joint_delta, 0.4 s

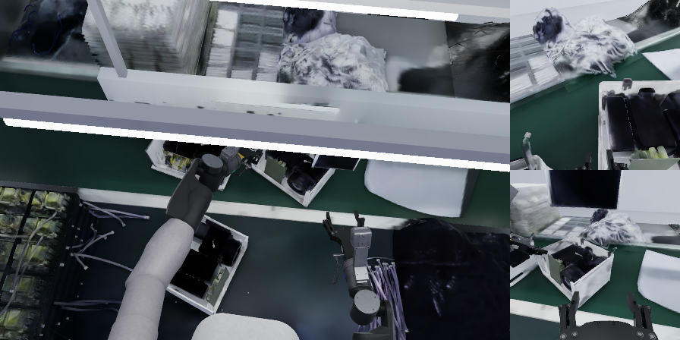R joints -22 10 3 -120 9 22 6, 468 -213 193, 96 16 -25, 16 -99 -1, 70. L joints -50 6 39 -41 -24 30 -16, 703 44 107, 66 -43 -62, -53 -85 1, 23. Camera 44 12 1291, 44 2 -90, 9 -100 2

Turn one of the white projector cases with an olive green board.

L497497501507500498499477
